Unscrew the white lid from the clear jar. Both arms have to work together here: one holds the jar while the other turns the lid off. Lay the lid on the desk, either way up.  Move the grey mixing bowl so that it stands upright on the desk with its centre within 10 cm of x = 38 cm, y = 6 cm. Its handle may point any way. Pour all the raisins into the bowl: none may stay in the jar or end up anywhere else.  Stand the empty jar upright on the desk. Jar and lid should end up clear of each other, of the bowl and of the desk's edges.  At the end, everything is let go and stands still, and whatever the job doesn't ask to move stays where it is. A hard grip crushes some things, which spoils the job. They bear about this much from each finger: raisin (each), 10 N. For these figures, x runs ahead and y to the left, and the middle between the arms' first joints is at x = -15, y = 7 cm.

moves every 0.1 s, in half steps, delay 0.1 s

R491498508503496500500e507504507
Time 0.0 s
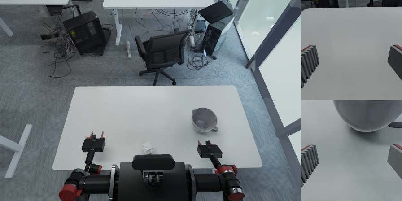C558 R600810351497563578600502502071e619789229 L398810367496539592600501504071e401795228

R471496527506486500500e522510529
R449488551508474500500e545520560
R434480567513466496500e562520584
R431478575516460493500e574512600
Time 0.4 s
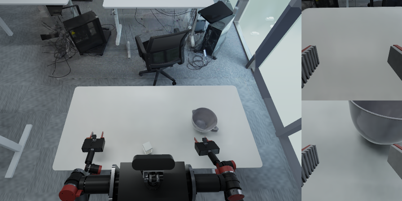C558 R591808359486558580599502516071e625791238 L398810366496539592600501504071e401795228

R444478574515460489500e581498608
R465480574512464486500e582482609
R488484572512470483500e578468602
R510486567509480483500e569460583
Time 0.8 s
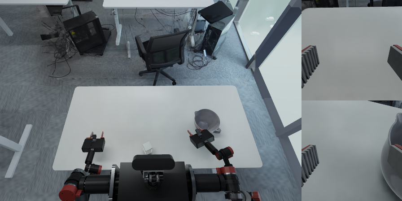C558 R580803375467552579590492543071e642790260 L398810366496539592600501504071e401795228

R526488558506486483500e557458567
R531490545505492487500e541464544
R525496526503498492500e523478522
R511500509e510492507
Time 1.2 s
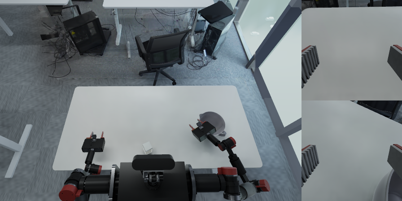C558 R585800386465551578584481551071e653782273 L398810366496539592600501504071e401795228

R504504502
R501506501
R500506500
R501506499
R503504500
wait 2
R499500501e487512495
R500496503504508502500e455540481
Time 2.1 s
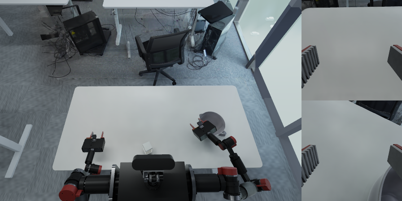C558 R585800387465551578584479551071e652782273 L398810366496539592600501504071e401795228

R517498501506522503500e418566459
R547512492501532501500e392572442
R570528481496536501500e395558437
R559528481493526501500e425534455
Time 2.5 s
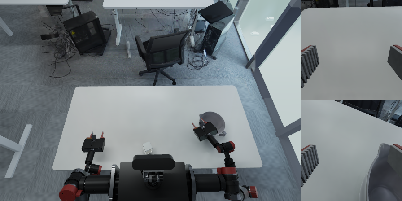C558 R593800386479549585591479535071e638793266 L398810366496539592600501504071e401795228

R524516488494510500500e470512482
R504506496
hold
hold
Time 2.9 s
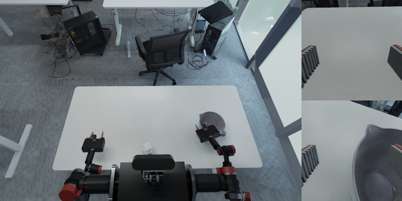C558 R598804384486552584594479528071e630797262 L398810366496539592600501504071e401795228

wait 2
R503510500493502498468
R504520502486504497468
R506518503486504497478
R504514504489502497490
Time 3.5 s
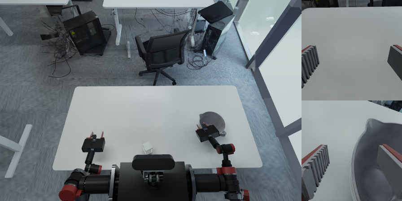C558 R599806384489557581594479528046e629798265 L398810366496539592600501504071e401795228

R503514503492502497500
R504514502492502497500
R504512502490502498500
R503510503493502498500
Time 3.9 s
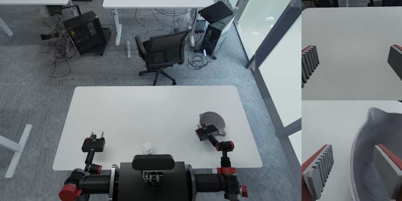C558 R600809385491563577594479528040e628798270 L398810366496539592600501504071e401795228

R501510501493502498500
R503510500493502498500
R501506501
R500506500496500498500
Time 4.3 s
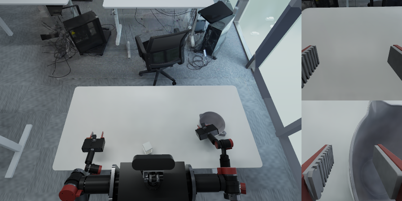C558 R600811385493567574594479528040e627799274 L398810366496539592600501504071e401795228

R500508500493500498500
R501508501
R501506501496502498500
R503506500
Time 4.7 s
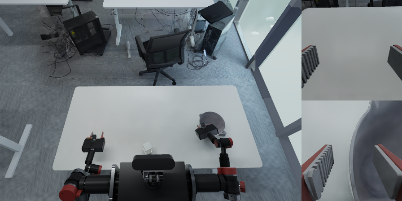C558 R600813385494570572594479528040e627799276 L398810366496539592600501504071e401795228

R501506501496502498500
R501508501494502500500
R501506501494500500500
R503506500
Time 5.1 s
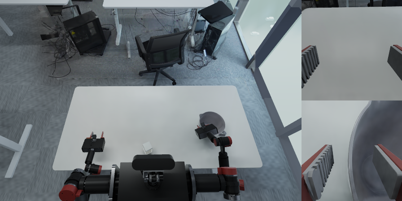C558 R601814386496572569594479527040e626799279 L398810366496539592600501504071e401795228

R501506499496502498500
R500508500
R500504503497500500500
hold
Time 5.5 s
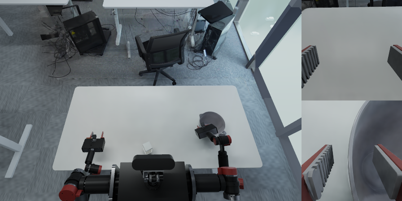C558 R601815386497574567594479527040e625799281 L398810366496539592600501504071e401795228

hold
hold
hold
R499500499500500500461
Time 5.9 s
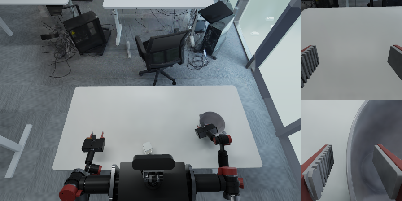C558 R601815386497574567594479527040e625799281 L398810366496539592600501504071e401795228

R500500500500500500461
R500500500500500500471
R500500500500500500484
hold
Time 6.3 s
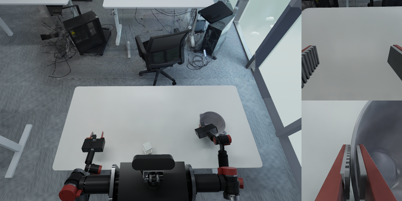C558 R601816386497574567594480527005e625799281 L398810366496539592600501504071e401795228

hold
hold
R500488500
R500476500
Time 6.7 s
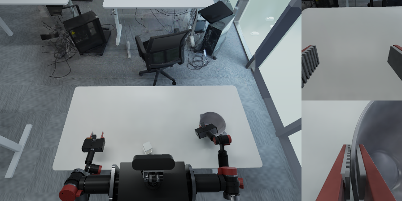C558 R601816385497575566594480527005e625799282 L398810366496539592600501504071e401795228

R500474500
R500472500
R500482500
R500494503
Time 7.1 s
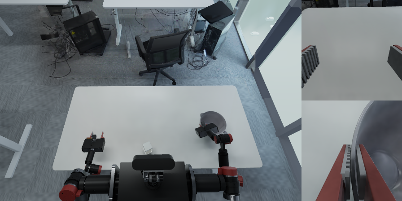C558 R600811385496575566594480528005e625798285 L398810366496539592600501504071e401795228

hold
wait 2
R487500504500496500496e497500506
R449502512500488503496e491500519
R399500523501476507496e482500536
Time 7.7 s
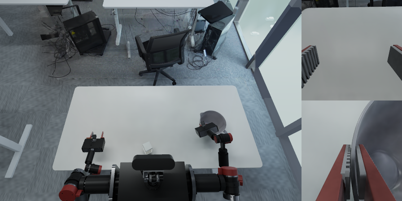C558 R598810386495575566593480530005e625798287 L398810366496539592600501504071e401795228

R355498529502464511496e473498550
R324492528502456511496e467494564
R300486517502450511496e462488576
R290484504503446509496e459480582
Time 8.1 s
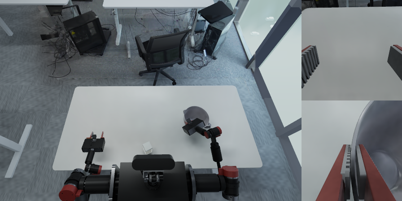C558 R565810391471573561583487555005e619797298 L398810366496539592600501504071e401795228

R294486490504446504496e456472585
R306488476504448502496e457466583
R326492468503450497496e457458583
R353500465504456493496e459454576
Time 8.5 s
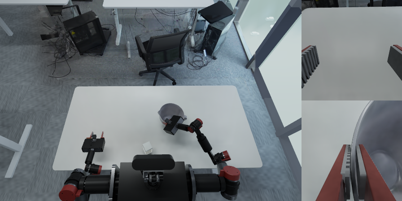C558 R522809387447571545554488583005e610791316 L398810366496539592600501504071e401795228

R384508469506462492496e465454565
R412512473505468490496e470454556
R437512482503478489496e474458546
R458510490503484492496e480468535
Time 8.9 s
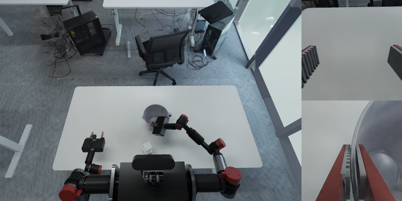C558 R498811381441574532530482594005e603782329 L398810366496539592600501504071e401795228

R476504495504490496496e489480518
R493502498e497494506
hold
hold
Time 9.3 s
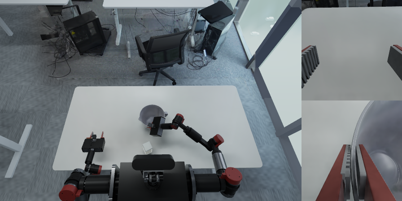C558 R494812380441575530523480595005e601778333 L398810366496539592600501504071e401795228

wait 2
R500502500
R500506500
R500510500e485522481
R500508500e482526478
R500508497
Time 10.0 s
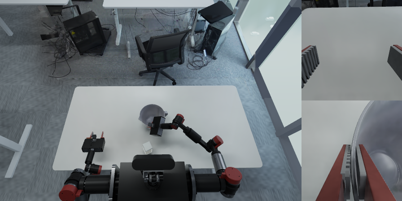C558 R494813380442575531523479595005e600780332 L398810366496539592600501504071e401795228

R500506500
R500508500
R500508500e488514487
R500506500e485516484
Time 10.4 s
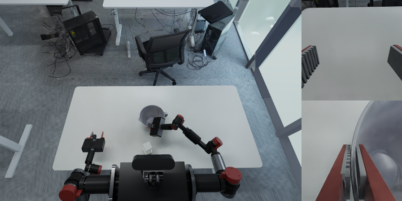C558 R494814380441575531523479595005e599782330 L398810366496539592600501504071e401795228

R499508499
R499508499
R500506500
R500508500
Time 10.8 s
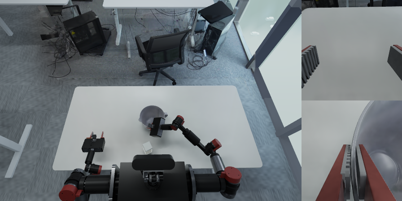C558 R494816380441575530524480595005e597784327 L398810366496539592600501504071e401795228

R500506500
Re490508490
Re492508491
hold
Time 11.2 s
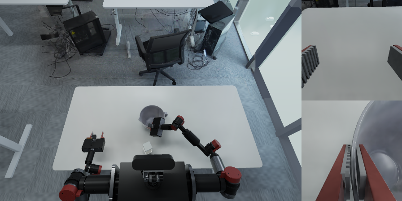C558 R494816381441575531523479595005e597785327 L398810366496539592600501504071e401795228

hold
hold
R500498500499500499540
R499496499499500499540
R499486496499500501540
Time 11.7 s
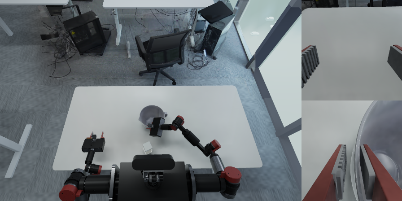C558 R494816380441575531523479595020e596785327 L398810366496539592600501504071e401795228

R500476494500500500540
R499472496500500500533
R499474496500500500521e487500498
R499476496500500500508e486502497
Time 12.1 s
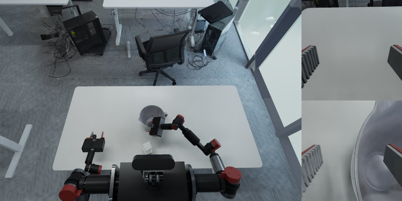C558 R494811380441575531523479595066e596784328 L398810366496539592600501504071e401795228

R499474493
R500472494
R499472496
R499484496
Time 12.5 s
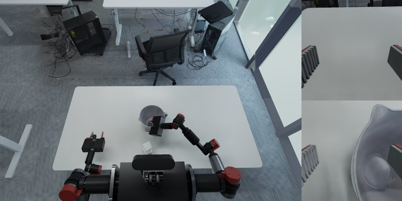C558 R493806378441575530523479595070e594783328 L398810366496539592600501504071e401795228

R499496499e489506494
Re490506493
hold
hold
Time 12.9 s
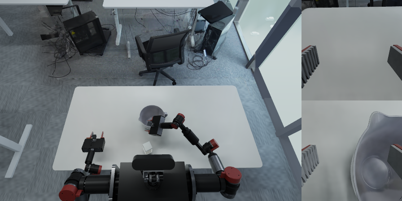C558 R493803378441574531523479595070e592783328 L398810366496539592600501504071e401795228

hold
L527498508501510499500e488502505
L598492523506534497500e458506523
L679488525511560498500e423508544
L732492497514580498500e396504564
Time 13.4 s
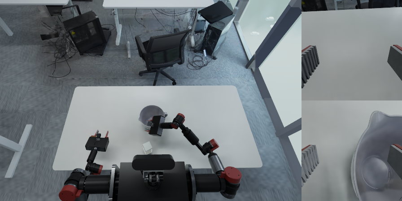C558 R493804378441575531523479595070e592783328 L414809370514536592599500485071e394795232

L749504448511590498500e381494581
L727520398506590500500e379482591
L675542362499582501500e388468588
L614554355494568503500e404460579
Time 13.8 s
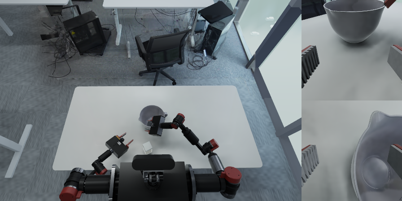C558 R493804378441575530523479595070e592783328 L464811354569530566569501428071e371793247

L561552380493548504500e428462561
L525532427494526503500e459474538
L507512475499510501500e485490514
L500502497
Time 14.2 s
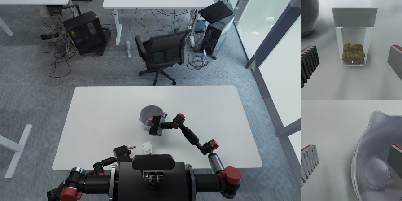C558 R493804378441575530523479595070e592783328 L477820333585534541543499410071e357787259

hold
hold
hold
L506508503501500499500
L514518506502500496500
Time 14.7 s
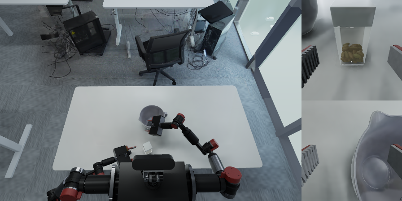C558 R493804378441575530523479595070e592783328 L477820333585534540543499410071e357787260

L518520508503500494500
L517518509503500494500
L514518506502500496500
L515518508503500494500
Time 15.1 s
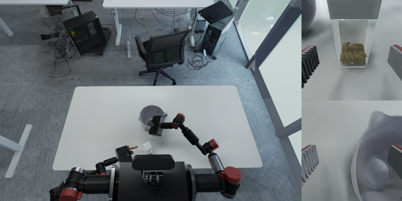C558 R493804378441575530523479595070e592783328 L480825335586530541543499410071e360789262

L517520509503500494500
L517518509503502494500
L517518509
L514518509502500496500
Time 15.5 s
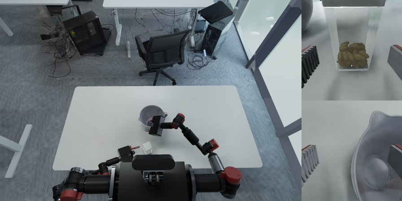C558 R493804378441575530523479595070e592783328 L484829337588526541542499409071e362791266

L517510509503500494500
L519506509
L518506508501500499500
L515504508502500496500
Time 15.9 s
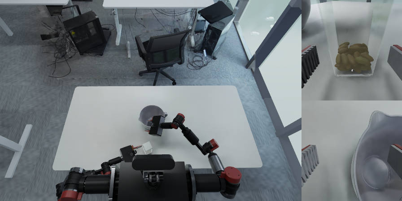C558 R493804378441575530523479595070e592783328 L487832338588523541542499409071e365793269

L512502508
L511506506
L510504505
L510502505500500497500
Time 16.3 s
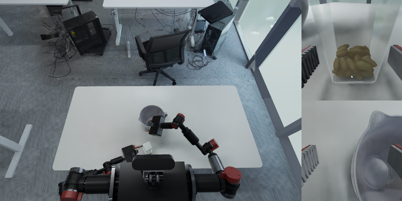C558 R493804378441575530523479595070e592783328 L490833340589521541542499409071e367794271

L510502505
L508502503501500499500
L508502503
L508502503
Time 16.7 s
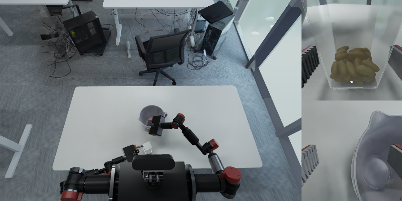C558 R493804378441575530523479595070e592783328 L492834340589520541542499409071e369795272

L507502504501500499500
L508502503
L508502503500500497500
L508502503
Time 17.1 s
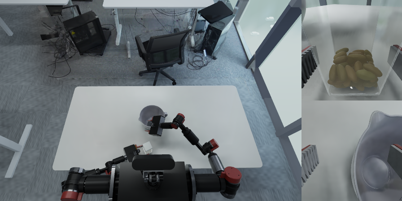C558 R493804378441575530523479595070e592783328 L494834341589519541542499409071e371796273

L508502506
L508502506501500499500
L508502503
L506502500
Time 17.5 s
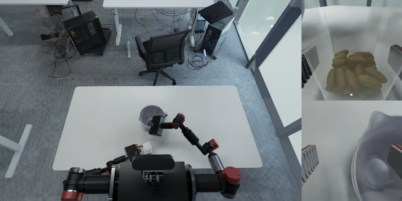C558 R493804378441575530523479595070e592783328 L495835342589518541542499409071e372797275

hold
hold
hold
hold
L500498500501500499460
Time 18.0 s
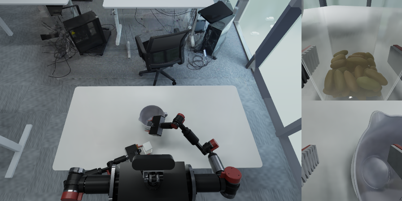C558 R493804378441575530523479595070e592783328 L496835342589518541542499409071e373797275

L500498500501500499460
L500500500500500500460
L499500501500500500460
L500500500500500500460
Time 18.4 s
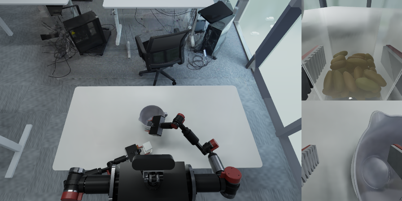C558 R493804378441575530523479595070e592783328 L496835342589517542542499409057e373797275

L500500500500500500460
L500488500
L500476500
L500472500
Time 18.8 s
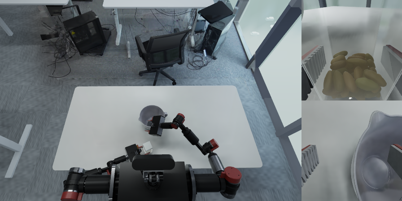C558 R493804378441575530523479595070e592783328 L496833342589517541542499409057e372797275

L500474500
L500474500
L500472500
L500478500
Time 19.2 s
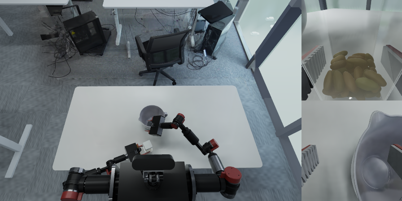C558 R493804378441575530523479595070e592783328 L496827342589517541542499409057e372797273

L500478500
L499474499
L500472500
L500474500
